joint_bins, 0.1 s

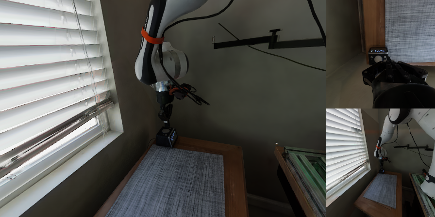R joints -15 39 -19 -113 20 148 -43, 492 -342 126, -2 0 -100, 5 100 0, 0. Camera 304 240 452, 31 -88 -37, -95 -31 -6

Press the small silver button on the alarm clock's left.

128 128 128 128 128 128 128 1
